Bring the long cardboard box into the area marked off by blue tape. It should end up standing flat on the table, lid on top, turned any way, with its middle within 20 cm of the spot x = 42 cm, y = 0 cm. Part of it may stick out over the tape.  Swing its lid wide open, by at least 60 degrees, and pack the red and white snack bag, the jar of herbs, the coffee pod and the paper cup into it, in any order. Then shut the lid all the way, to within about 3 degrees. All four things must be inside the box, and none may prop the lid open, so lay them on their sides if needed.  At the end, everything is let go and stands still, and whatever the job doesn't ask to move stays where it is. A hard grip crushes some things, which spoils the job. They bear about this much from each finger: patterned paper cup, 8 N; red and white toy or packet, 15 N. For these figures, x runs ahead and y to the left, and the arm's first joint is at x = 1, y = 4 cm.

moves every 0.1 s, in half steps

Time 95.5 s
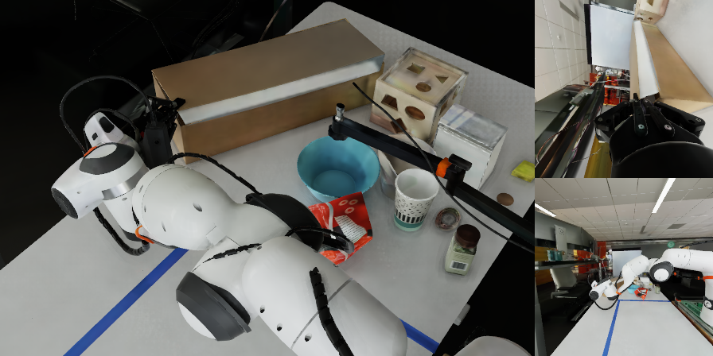C549 R452743516552509585507599486003e491689377

R447492384496484498497
R448490360497480499497
R455488346497480499497
R468484340496480500497
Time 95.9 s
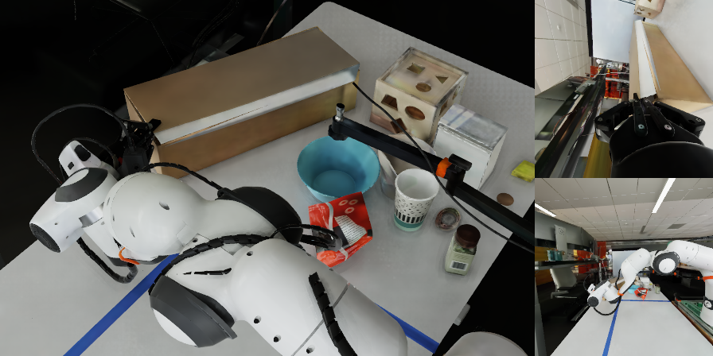C549 R439744499544509590509599486003e484675368

R481482338496480500497
R491480339497478499497
R504482336497476499497
R511482333497476499497
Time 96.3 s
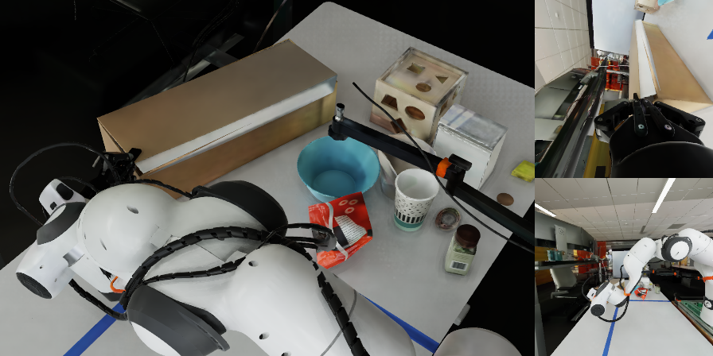C549 R432744479534509594511598487004e480661357

R522480331497474499497
R530480328496472500497
R537480329496470500497
R544480329496470500497e539376413
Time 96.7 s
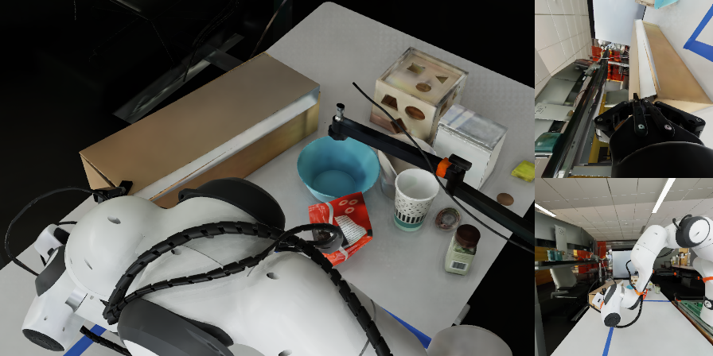C549 R431744457521509597513598488004e480648347

R551480329496470500497e547382417
R554480329497468499497
R560480331497468499497
R562480334497466499497
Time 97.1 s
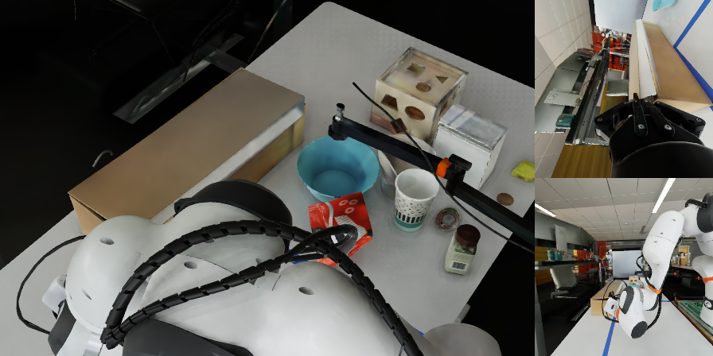C549 R434744436507509599515598490004e484637336

R566480336497466499497
R566480336497466499497
R568480337496466500497
R570478338496466500497
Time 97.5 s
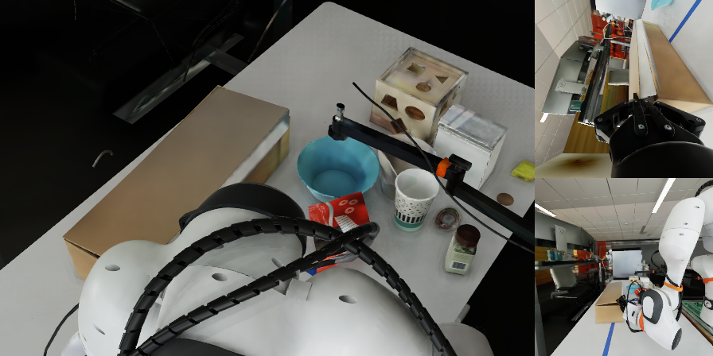C549 R439744414492509599516598492004e489629328

R571478340497464499497
R573478344497464499497
R572480346498464501497
R571480352498464501497
